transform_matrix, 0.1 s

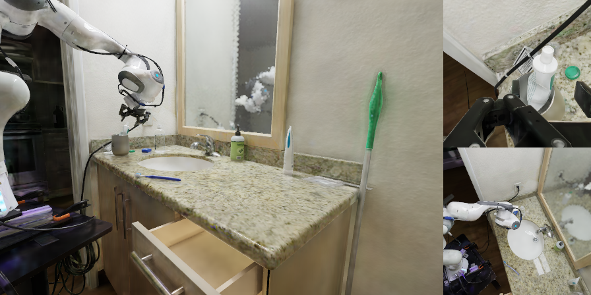R 601 66 178, 24 76 -61, 73 -55 -41, 64. Camera -271 -842 240, 91 39 -16, 40 -92 2
matrix: 0.645 0.727 0.237 0.601 0.345 -0.553 0.758 0.066 0.682 -0.407 -0.608 0.178; gripper: 0.064

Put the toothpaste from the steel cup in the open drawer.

matrix: 0.644 0.727 0.239 0.615 0.346 -0.556 0.756 0.094 0.682 -0.404 -0.609 0.154
